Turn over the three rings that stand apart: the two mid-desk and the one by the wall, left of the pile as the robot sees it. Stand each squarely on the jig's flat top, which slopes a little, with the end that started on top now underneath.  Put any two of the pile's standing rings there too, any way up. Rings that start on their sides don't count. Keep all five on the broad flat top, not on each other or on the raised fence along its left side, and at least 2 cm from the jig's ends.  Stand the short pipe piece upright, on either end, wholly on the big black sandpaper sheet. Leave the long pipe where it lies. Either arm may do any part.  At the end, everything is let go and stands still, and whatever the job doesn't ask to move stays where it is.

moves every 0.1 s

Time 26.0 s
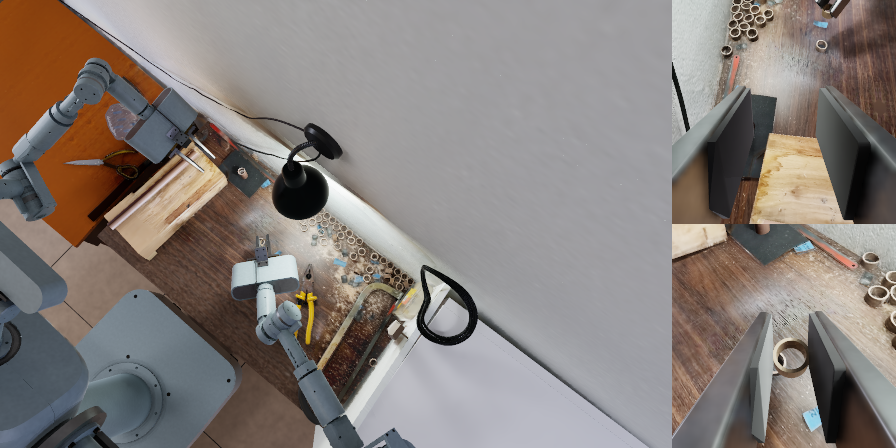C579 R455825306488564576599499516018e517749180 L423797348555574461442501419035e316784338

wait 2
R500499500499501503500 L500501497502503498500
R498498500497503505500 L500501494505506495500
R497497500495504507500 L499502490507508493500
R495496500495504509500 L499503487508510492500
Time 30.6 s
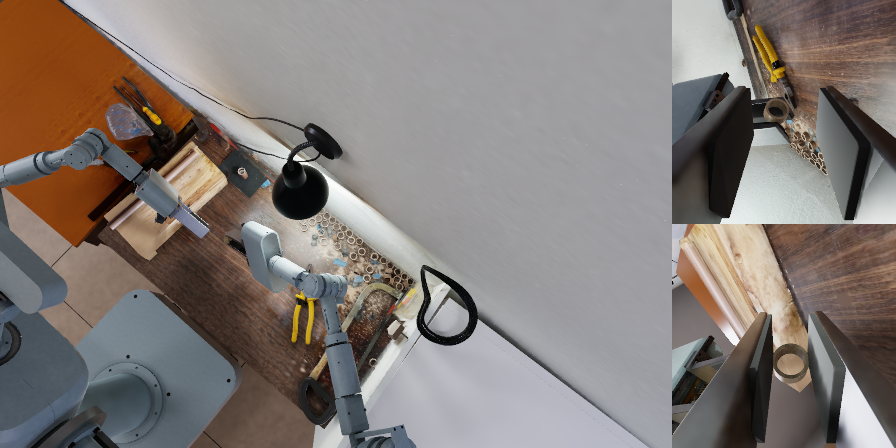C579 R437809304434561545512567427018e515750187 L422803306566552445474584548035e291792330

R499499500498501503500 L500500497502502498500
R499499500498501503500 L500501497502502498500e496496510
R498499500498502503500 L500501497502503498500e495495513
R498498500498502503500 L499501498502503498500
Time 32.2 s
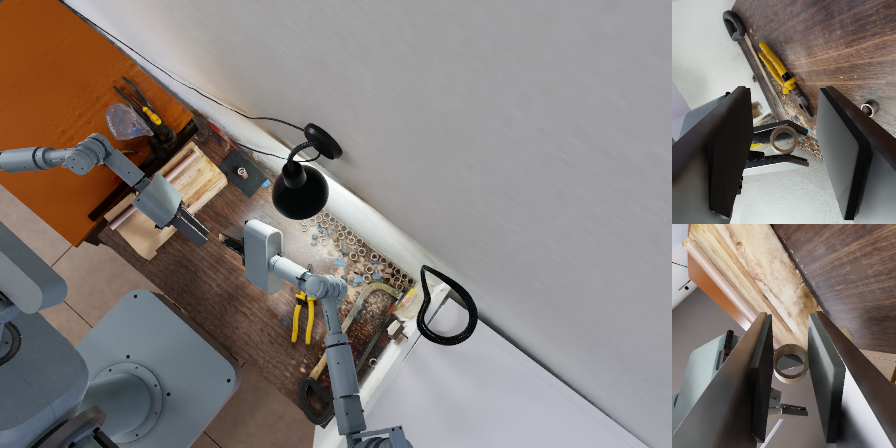C579 R434806305429554545496560420018e514753186 L422804302564550442490581558035e287787341

L500500498502501499500e498493512
hold
hold
hold
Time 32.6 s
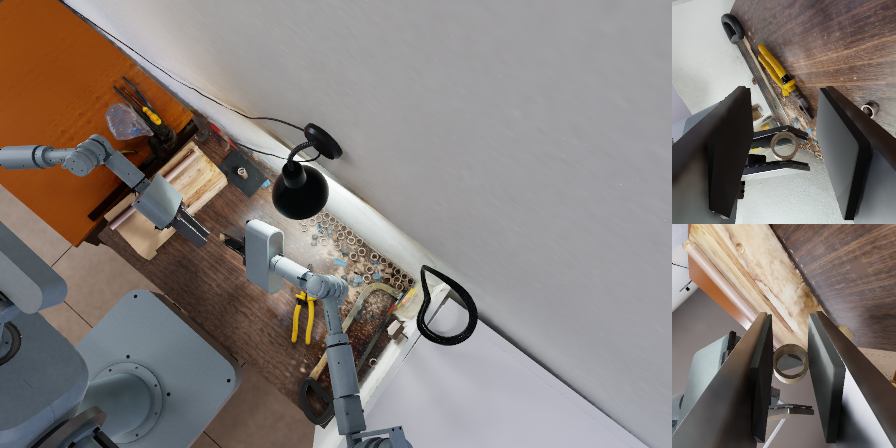C579 R434806305429554544495560420018e513753186 L422804301563551442491580560035e287785343

hold
L506501500499501499500
L512502500
L514502500
L510500500
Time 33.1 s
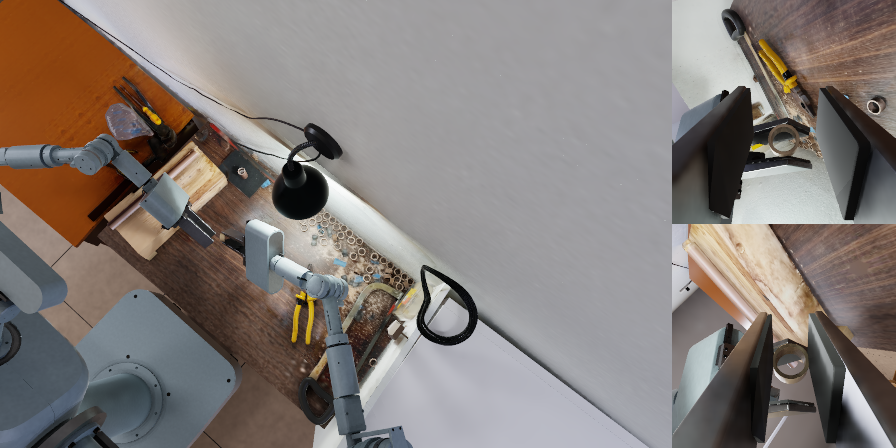C579 R434806305429554544495560420018e513753186 L426805301563550441491580559035e291785344

L509501500e508496507
L512502500e510495507
L511501499
L509500500
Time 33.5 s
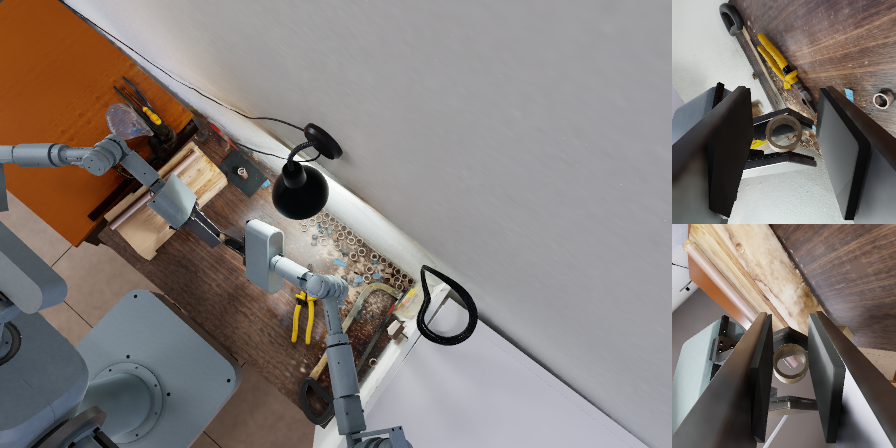C579 R434806305429554544495560420018e513753186 L430805301563550441492580559035e294784345

L505500500500500500477
L501500500500500500477
L500500500500500500493
L500500500500500500494
L500500500500500500494
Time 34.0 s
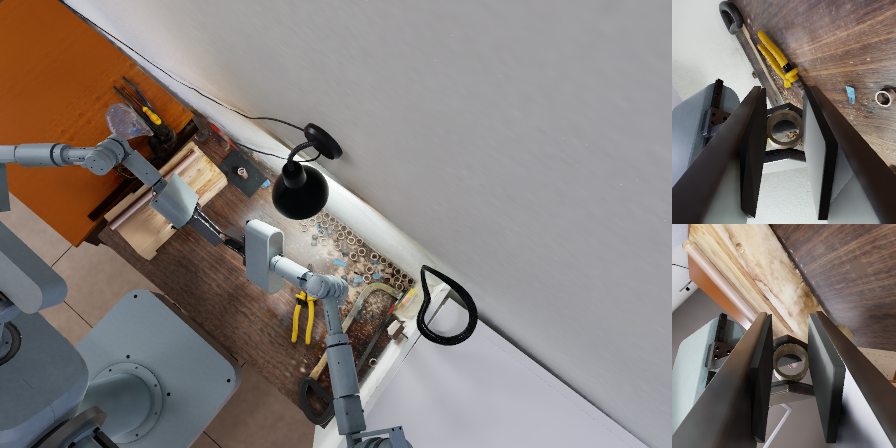C579 R434807305429554544495560420018e513753186 L431805301564550441492580559019e295784345

R500500500500500500515
R500500500500500500515
L500500499500500500504
hold
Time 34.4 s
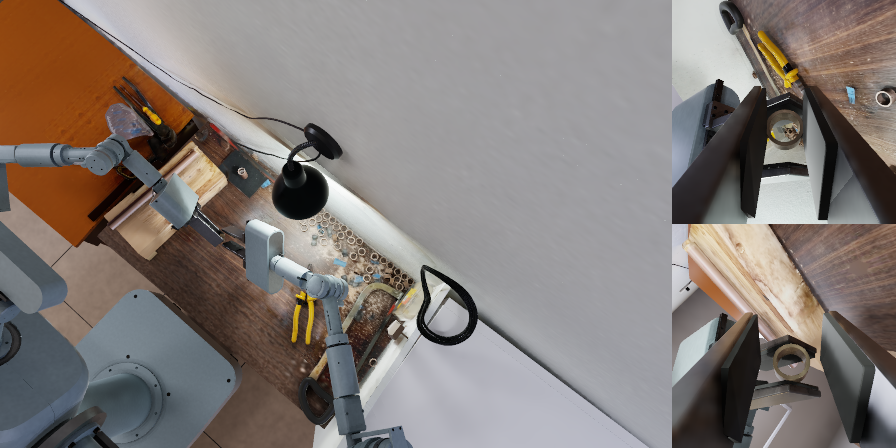C579 R434806305429554544495560420033e513753186 L431805301563550441492580559019e295784345

hold
L500500500500500500490
R502500500 L494500501
R505500500 L488499501500499501504
R506501500 L486499500
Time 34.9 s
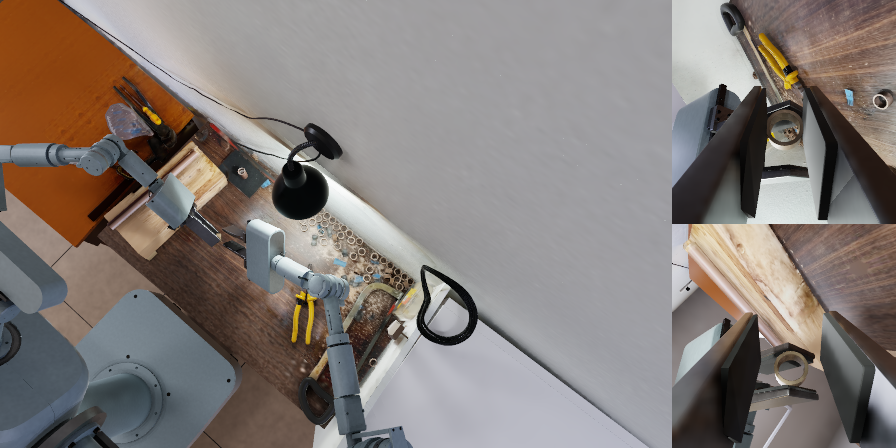C579 R435806305428554544495560420033e513753186 L428804301564550441491580559019e293784345

R506501500 L487499500499500501490
R507501500 L489500505495495506504
R508501500 L490500509491491510500
R508501501 L491499510491490511490
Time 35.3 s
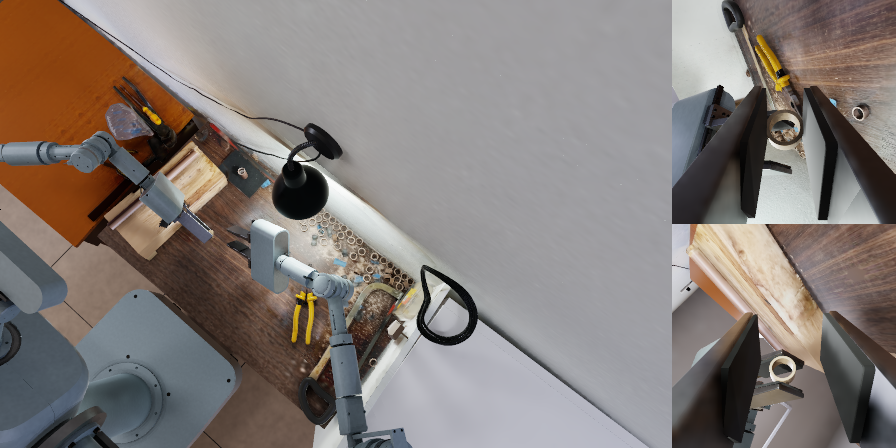C579 R438807305428554544495560420033e514753186 L424804304563552443477584550019e289784345

R509502501501500498500 L492499511491490511490
R507504500502499495500 L491500510491490511504
R505504500502498492500 L491500510491490511500
R503504501503498491500 L492499510490490511490
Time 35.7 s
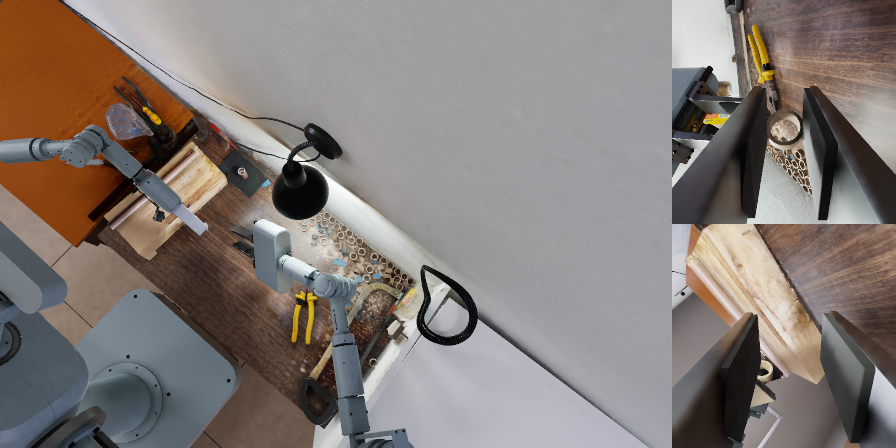C579 R440808305432559544502562421033e515751186 L420804308563555445455584532019e286784345

R503504501503497490500 L492500510490490511504
R502505500503497490500 L492500510491491511500
R502504501504498490500 L491500510491490511490e500503495
R502504500503497490500 L491500510491490511504e499504494
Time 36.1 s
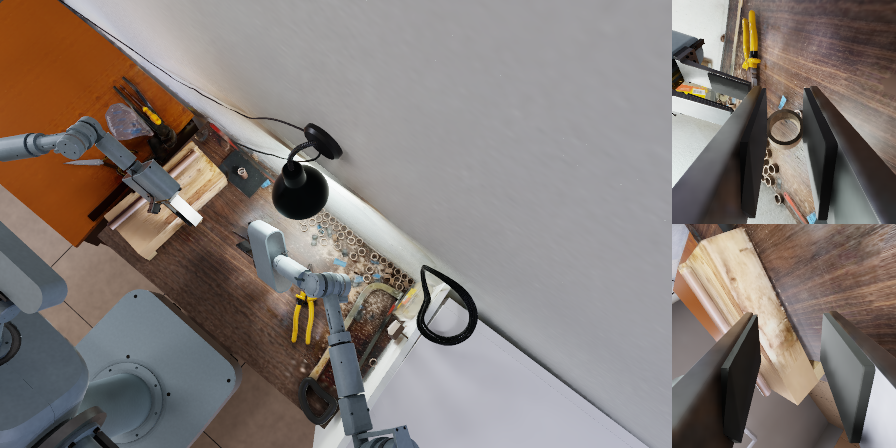C579 R442811305440566545514564425033e517747187 L416805313561558446437577512019e285784345

R503505500503497489500 L492499510490490511500
R503504501503497489500 L493498510491490511490
R502504501503497490500 L492499510491490511504
R502504501504498490500 L492499510491490511500
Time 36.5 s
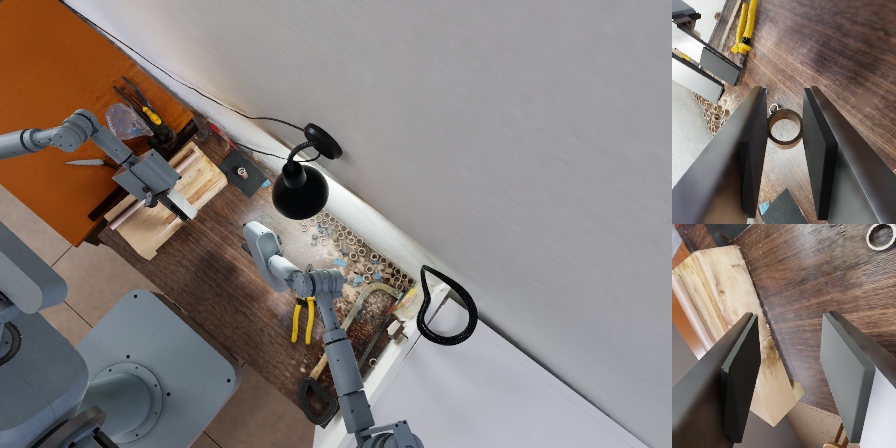C579 R444813305450573546528564428033e518743190 L412804317559561446424564490019e284784345

R502505500503497490500 L492499510491490511490
R502505500503497490500 L492500510490490511504
R502504501503497490500 L492500511490490512500e503501498
R501504500503497490500 L492499511491490511490e504502497
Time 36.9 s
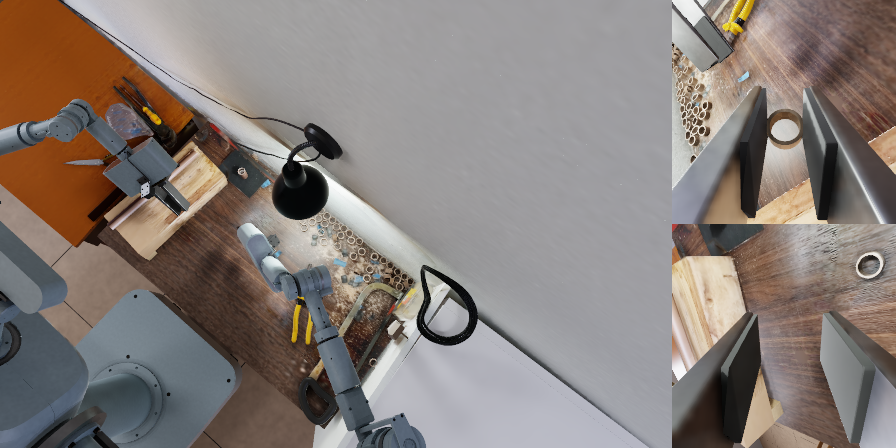C579 R445816305460578548541562433033e519740192 L408804321556563446417547469019e284784345

R502504501504498490500 L492498510491490510504
R502504501503497490500 L491499510491491511500
R502504501503497490500 L492500510490490512490
R502504501503497490500 L492500510490490511504
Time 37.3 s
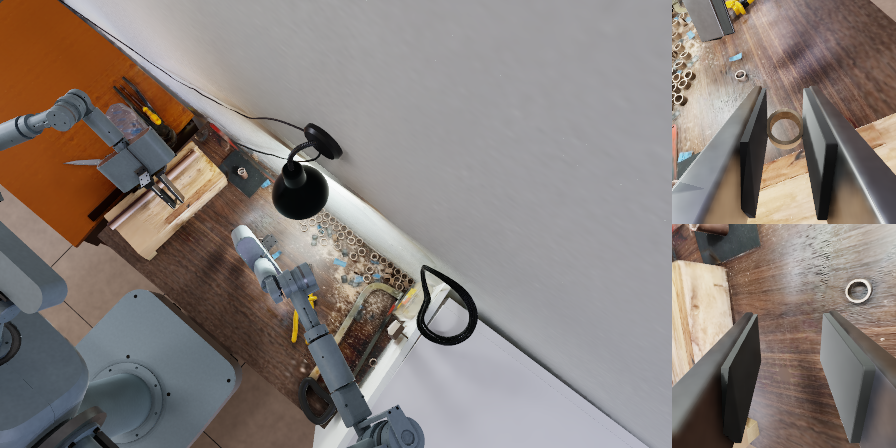C579 R446817306470581550551558437033e519738195 L405804325553564445417528453019e284783346

R502504500503497490500 L492499510491490511500
R501504501503497490500 L492499511491490512490e504501499
R501505501503497490500 L492499511491490511504e505502497
R501504501504497489500 L494503509491491510500
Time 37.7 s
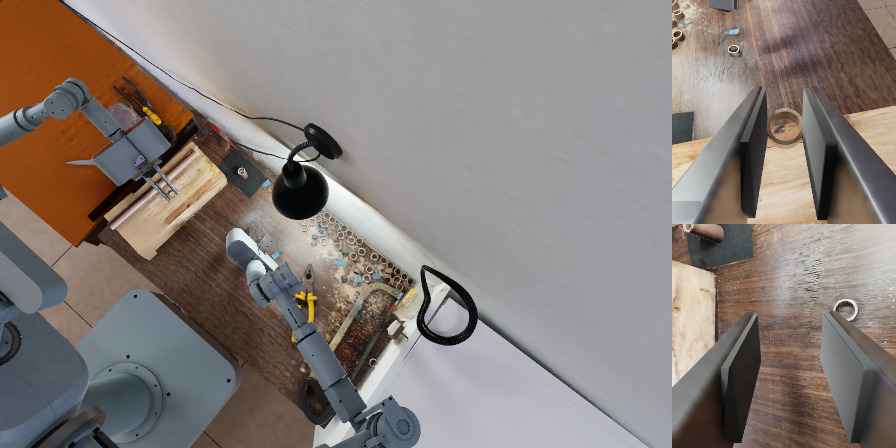C579 R447820306480583553562552442033e518738198 L401804330550566444422506438019e285783346

R502505501504497489500 L494507508492492509500
R500503500502498493500 L496505506495495506500
R501503500502498493500 L498508502498498502500
R502504501503497490500 L499512501
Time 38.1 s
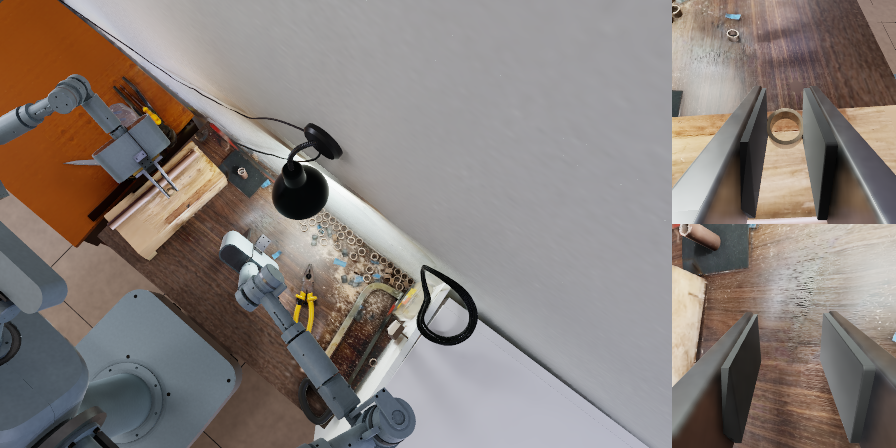C579 R449821306492582556573544447033e516739201 L400807332549565442427493432019e285783346

R501505500503497490500 L499514501500499501500
R500503501502498494500 L499509500e503505492
R500503501502498493500 L499509500e504506491
R502504501503498490500 L501512500
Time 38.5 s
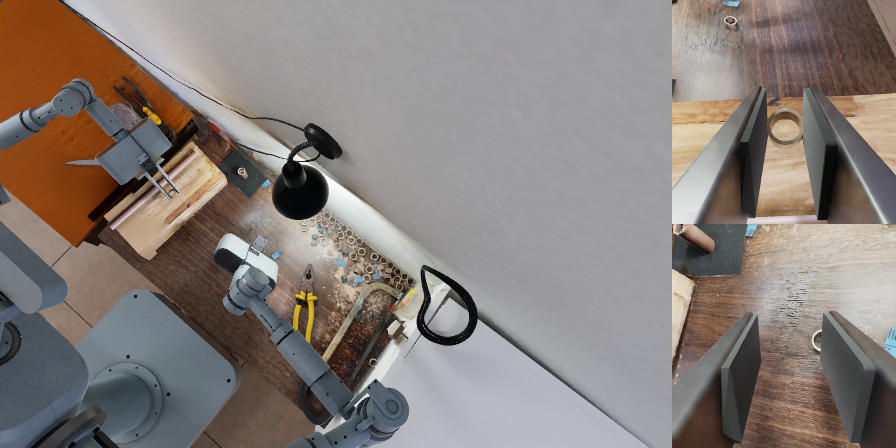C579 R450823307501581559580535451033e514741204 L399812332548566442428493431019e285785343

R501505500504497489500 L500514499
R501505500504497490500 L500512499
R500505500503497490500 L500510500
R501505500502497490500 L500508500
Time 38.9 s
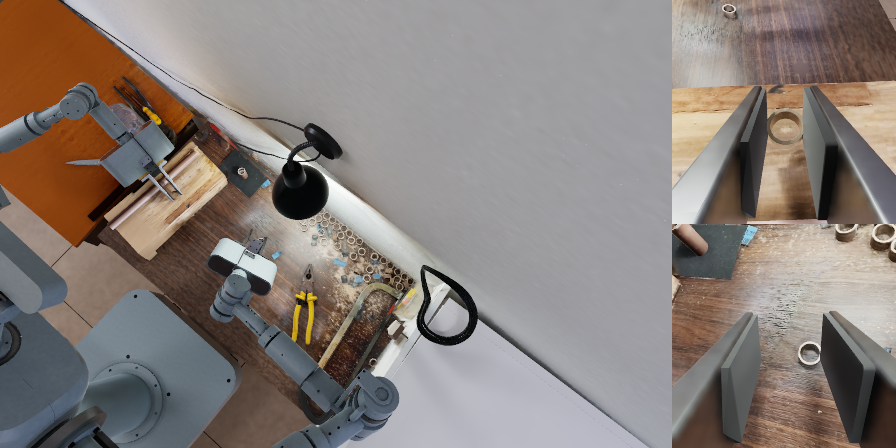C579 R451825307511576563586524456033e511744207 L400817333549566442428493431019e285786342

R500505500503497491500 L500507500
R501505500503497491500 L500504500499500500515
R501505500502498491500 L499501499499500500515
R500504501503498491500 L500500500
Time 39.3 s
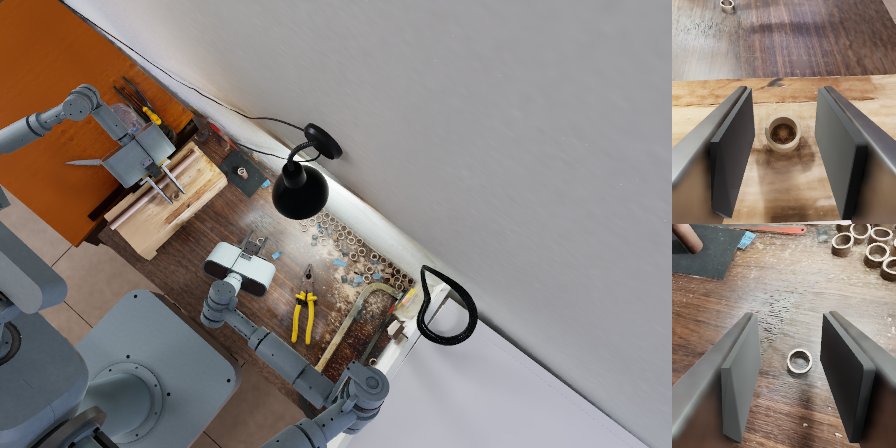C579 R451827307520571567591513460033e508747209 L399818332548566442428492431033e285786341

R500504500503497492500
R500504500502497492500 Le503503496
R501504500502498492500 Le503503495
R500505500502499495500 L500494499
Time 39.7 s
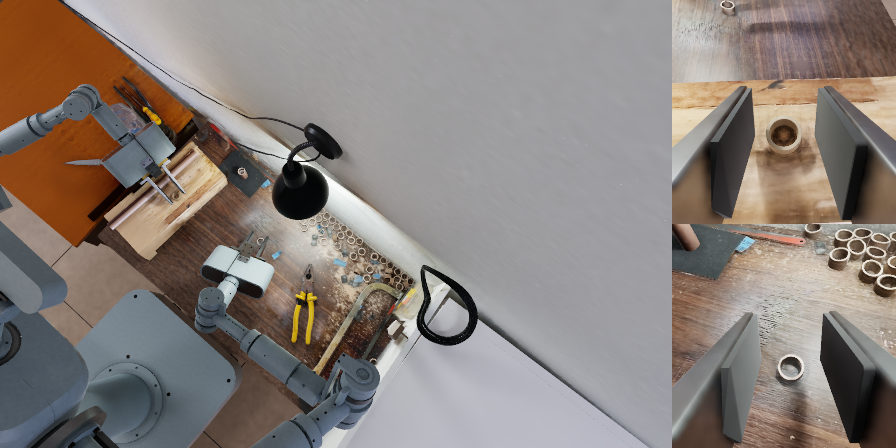C579 R452828308525567570593504463033e505750211 L400818332549565442428492431033e285787340

R500505500501499497500 L500488500
R500505500500499497500 L500486500
R500504500 L500489500
R499504500 L501490500
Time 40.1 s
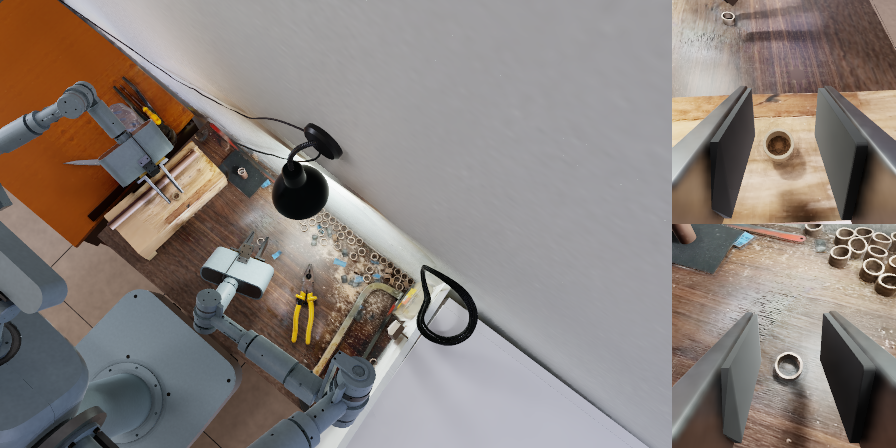C579 R452830307527565571593501464033e504751211 L400813332548565442428492431033e286786341

R500504500 L502489499
R501504500 L502489499
R501504500 L502490499
R500504500 L502491499e508502496
